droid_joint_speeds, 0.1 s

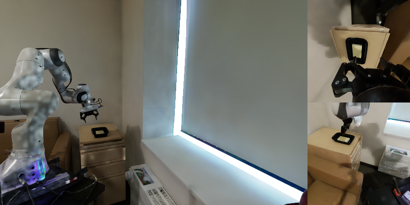R joints 49 36 -22 -108 21 159 -42, 636 321 157, 31 9 -95, -79 58 -20, 89. Camera -364 -818 519, 88 45 -13, 46 -89 2

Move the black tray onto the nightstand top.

done
